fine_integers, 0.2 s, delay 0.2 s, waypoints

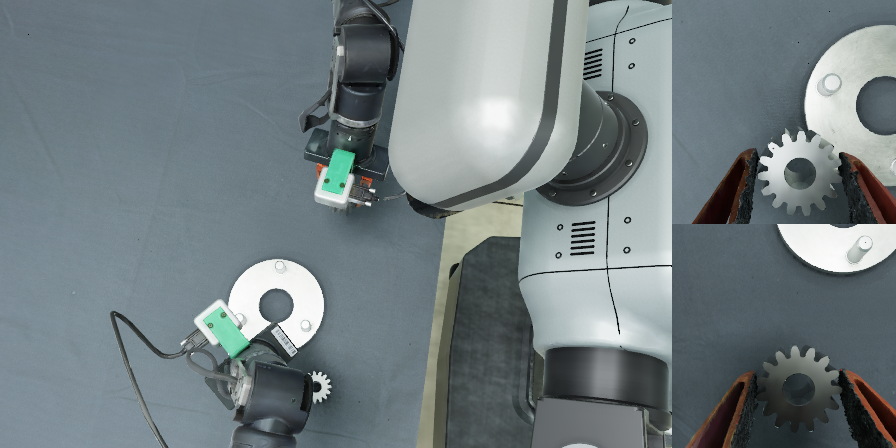R 238 -89 101, 6 41 -91, 99 -15 0, 42. L 332 148 74, 32 -26 -91, -66 -75 -1, 42. Camera 197 242 991, 5 -30 -95, -99 -15 0
23751,-8947,10058,-21446,-18387,-4665,4185,33238,14839,7375,27554,-10331,6003,4223

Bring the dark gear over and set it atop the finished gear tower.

23694,-8929,10093,-21419,-18390,-4708,2960,31197,8454,7090,27531,-10136,5902,2968
